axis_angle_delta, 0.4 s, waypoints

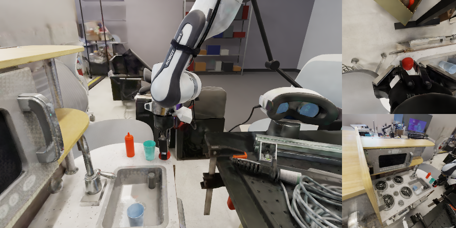R 491 -311 24, -2 15 -99, 9 99 14, 40. Camera 478 283 447, -2 -92 -39, -100 2 0

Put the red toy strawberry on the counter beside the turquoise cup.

position: 0.9 0.2 -0.3; rotation: 0.60 -0.43 0.68 2.1; gripper: 0.1
